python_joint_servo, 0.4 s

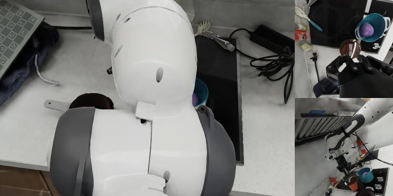R joints -3 47 15 -56 -11 101 -89, 762 63 132, 0 0 -100, -99 -15 0, 33. Camera 77 -34 758, 64 10 -76, 14 -99 -1
arm.servo_j([-0.058, 0.815, 0.256, -0.972, -0.189, 1.763, -1.550])
arm.gripper.move(0.033)

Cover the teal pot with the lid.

arm.servo_j([-0.061, 0.820, 0.255, -1.017, -0.193, 1.812, -1.540])
